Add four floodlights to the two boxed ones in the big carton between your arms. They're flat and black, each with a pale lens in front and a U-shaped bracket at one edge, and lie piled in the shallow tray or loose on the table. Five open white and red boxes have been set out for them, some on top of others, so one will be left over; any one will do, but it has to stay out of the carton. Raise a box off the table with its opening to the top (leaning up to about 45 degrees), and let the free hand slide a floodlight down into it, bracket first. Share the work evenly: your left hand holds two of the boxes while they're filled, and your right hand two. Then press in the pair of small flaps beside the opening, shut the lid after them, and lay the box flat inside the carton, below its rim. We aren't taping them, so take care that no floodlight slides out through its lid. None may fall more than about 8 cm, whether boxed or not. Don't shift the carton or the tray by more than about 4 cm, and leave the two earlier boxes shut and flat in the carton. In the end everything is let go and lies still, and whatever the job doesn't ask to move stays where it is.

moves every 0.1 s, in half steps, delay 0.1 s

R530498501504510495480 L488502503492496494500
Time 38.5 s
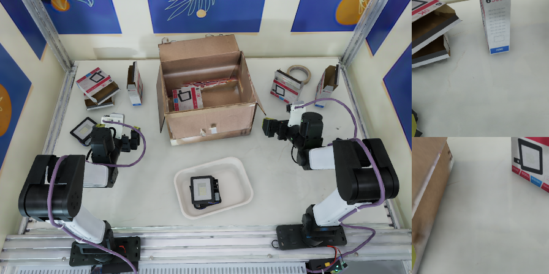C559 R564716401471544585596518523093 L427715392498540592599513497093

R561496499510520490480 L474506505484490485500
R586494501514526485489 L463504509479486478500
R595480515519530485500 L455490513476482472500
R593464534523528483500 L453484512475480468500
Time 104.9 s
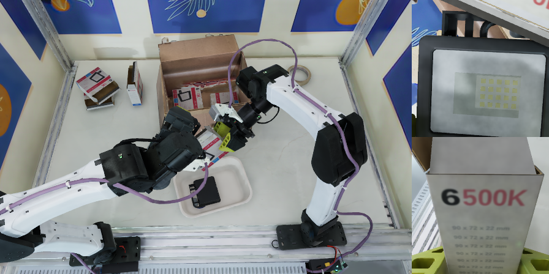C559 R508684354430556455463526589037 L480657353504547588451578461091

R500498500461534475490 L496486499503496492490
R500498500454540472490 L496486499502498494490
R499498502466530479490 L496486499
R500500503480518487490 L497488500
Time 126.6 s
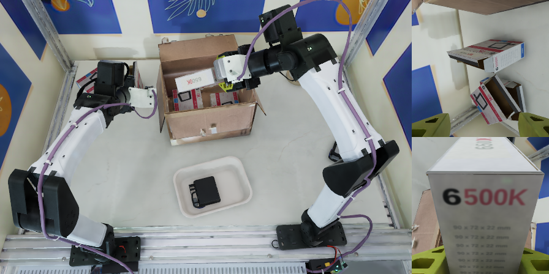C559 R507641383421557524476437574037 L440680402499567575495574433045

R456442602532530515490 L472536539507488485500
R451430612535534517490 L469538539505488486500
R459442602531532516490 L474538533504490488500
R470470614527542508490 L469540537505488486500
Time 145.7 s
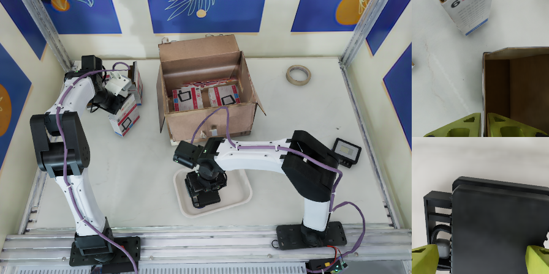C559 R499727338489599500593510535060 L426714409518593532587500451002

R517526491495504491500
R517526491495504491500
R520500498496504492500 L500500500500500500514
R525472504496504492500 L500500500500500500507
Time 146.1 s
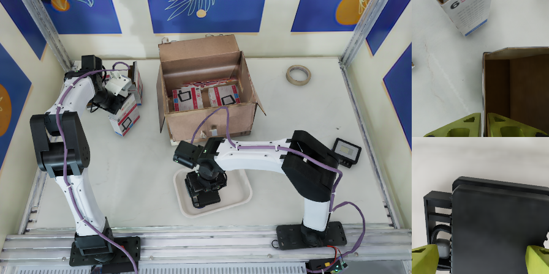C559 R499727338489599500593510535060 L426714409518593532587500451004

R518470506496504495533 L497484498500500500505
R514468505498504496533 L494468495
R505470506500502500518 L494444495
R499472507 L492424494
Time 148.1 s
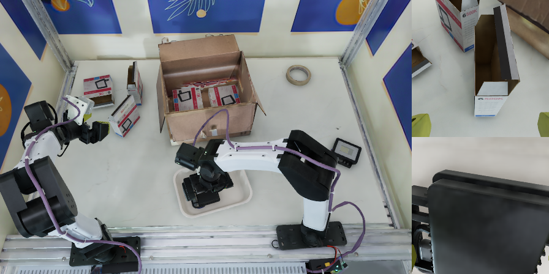C559 R501730337492600497593509535093 L416700387545553571586495449073

R502502501500504497467 L491504485532500495500
R502502501500504497467 L492500494532500497500
R509500502502504494481 L493512489528500494500
R509502502502504494485 L494518488522498494500
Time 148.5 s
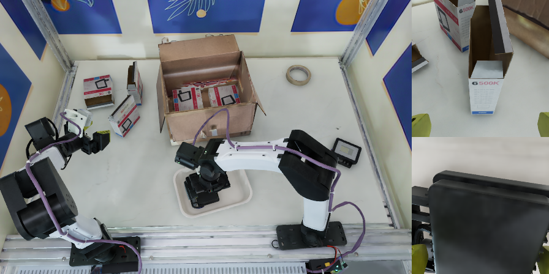C559 R500730337491600497593510535076 L416705384547544576586496449073

R508502503502504494485 L492514491518498496500
R509502505502504494485 L495510491517498498500
R509502505502504494490 L495508491516498499500
R508502503502504494490 L495510491513498500500
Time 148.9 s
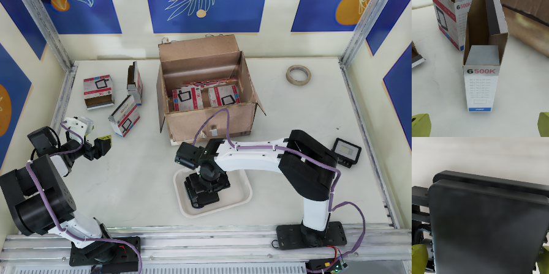C559 R500730337491600497593510535076 L416709382548539579586497449073

R508502503502504494490 L494510488513498500500
R508502503502504494490 L494510488511498499500
R508502503501504496490 L495512486510498500500
R508502503501504496490 L495506491508498499500
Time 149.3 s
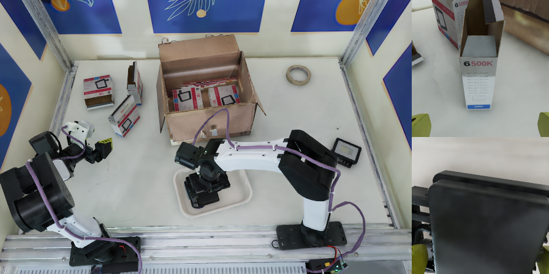C559 R500730337491600497593510535075 L416711381549536580586498449073

R508502503 L495502494507498501500
R508502503 L495498494507498501500
R508502503 L495500494
R509502502 L496502492
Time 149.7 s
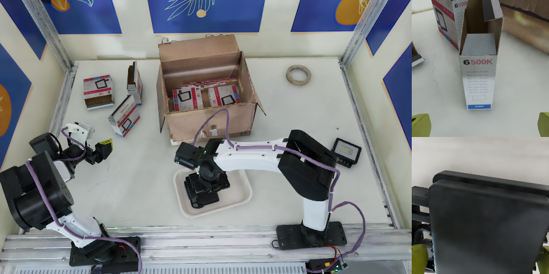C559 R500730337491600497594510534075 L416711381549534580586499448073

R507502501 L496504492
R507502501 L498502493
R507502501
R507502501
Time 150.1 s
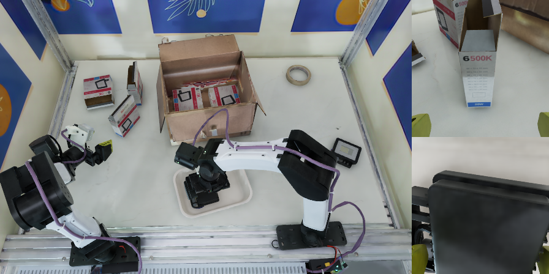C559 R500730337491600497594509534075 L415712380548533581586500449073

R507502501
R507502501
R507502501
R507502501
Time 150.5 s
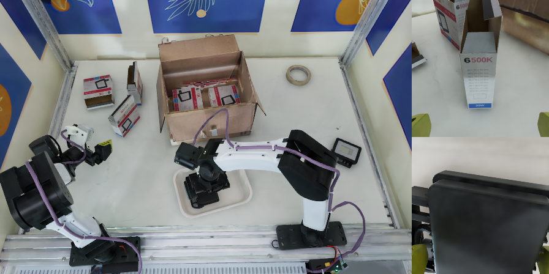C559 R500730337491600497594509534075 L415711380548533581586500449073

R507502501
R507502501
R507478501
R507456501
R506444502
R496436499501496506490
R500444503499496512490
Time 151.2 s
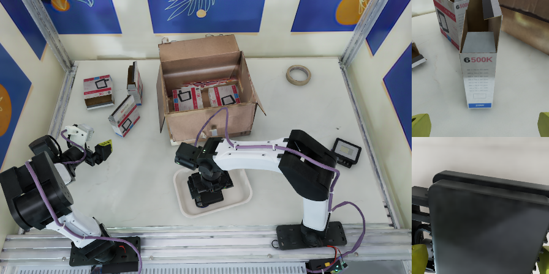C559 R504728337499600498595501532075 L415711380548533581586500449073

R515456504496494515490
R500462503498496519490
R483466499500494520490
R465462496500528523490
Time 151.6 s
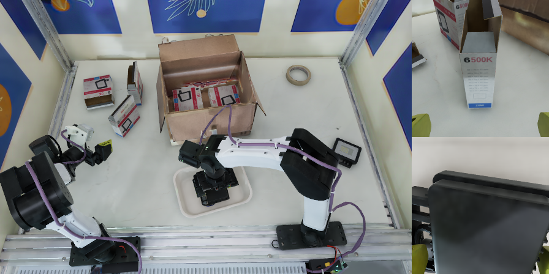C559 R509729338504600497595497530075 L415711380548533581586500449073

R464460497500564523490
R464460497498592522490
R464460497498608522490
R464460497497616523490
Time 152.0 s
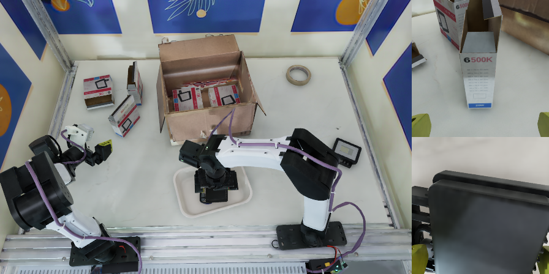C559 R509729338504600498600496500075 L415711380548533581586500449073

R464460497497620523490
R464460497497622523490
R464460497497622523490
R461476498497588523490
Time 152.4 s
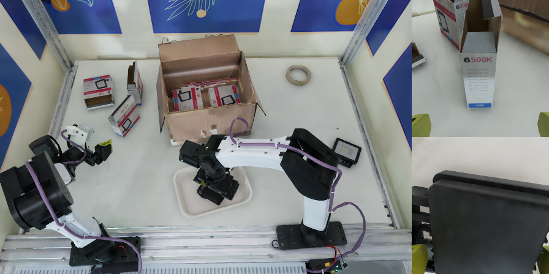C559 R509729338504600497583495444075 L415711380548533581586500449073

R456494501500552526490
R459504501500524526490
R463512499500510523490
R467510497498506522514
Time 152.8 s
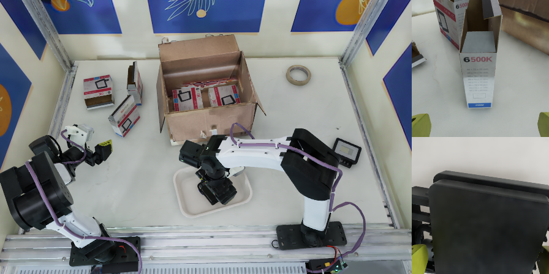C559 R508729338502600498563497423075 L415712380548533581586500449073

R470510497498502519510
R471502495498500519507
R477490490495498516500
R480460490496498515500
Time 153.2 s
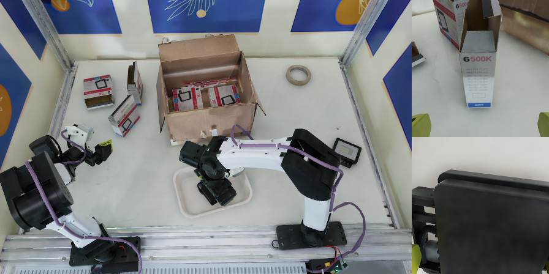C559 R507730339500600499561500421086 L415712380548533581586500449073

R480430490496498515500
R483422489496498515500
R479414491495496516509
R475414493498496519509
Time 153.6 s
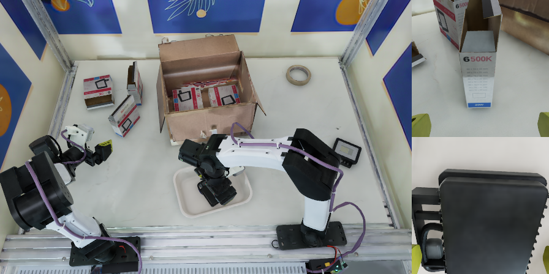C559 R507727339502600499560498420086 L415712380548533581586500449073

R473424492500452520505
R476436492501410521500
R479446491501374521500 L506506518507498501500
R477448490503354522500 L513512535513496503500
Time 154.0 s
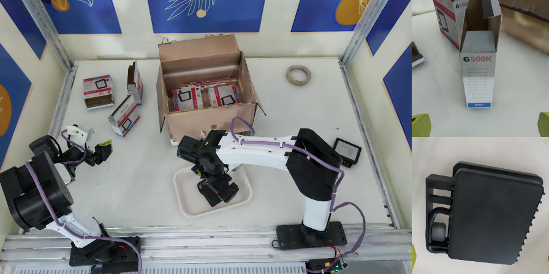C559 R507723339503600498574497433093 L415712380548533581586500449073

R473448492502346524500 L517522543516496499500
R472448494503340525500 L518530549516496499500
R472448494503338525500 L511520554520496500500
R469448494503336525500 L507510559524494501500
